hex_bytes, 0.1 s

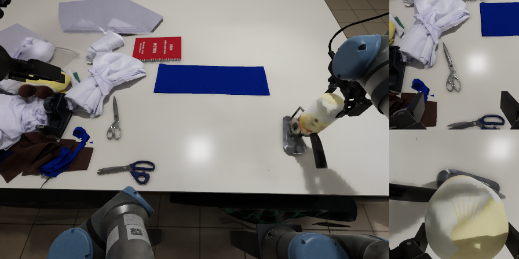R 449 496 352, -1 100 -2, -7 2 100, 84. L -363 322 313, -1 86 51, 100 3 -3, 87. Camera 765, -1 88 47, 100 1 0

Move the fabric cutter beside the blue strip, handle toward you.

77D8197FA7F47FE874814800800800800800800013
